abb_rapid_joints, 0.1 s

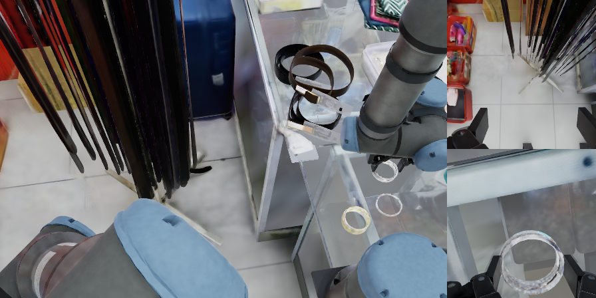R joints -106 -133 -131 -6 90 -6, 376 -545 23, 0 0 -100, -17 -98 0, 65. L joints -44 -55 -112 -84 70 41, 377 370 608, 47 -2 -88, 0 -100 2, 88. Camera -152 -15 1032, 54 -9 -83, -16 -99 0
T_ROB_R: MoveAbsJ [-105.5,-133.2,-131.2,-5.8,90.1,-6.2], vmax, fine, tool0;
T_ROB_R: g_MoveTo 64.7;
T_ROB_L: MoveAbsJ [-44.2,-54.6,-111.6,-84.3,69.8,41.2], vmax, fine, tool0;
T_ROB_L: g_MoveTo 87.6;

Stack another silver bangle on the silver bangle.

T_ROB_R: MoveAbsJ [-105.6,-130.6,-133.3,-6.3,90.1,-6.3], vmax, fine, tool0;
T_ROB_R: g_MoveTo 55.9;
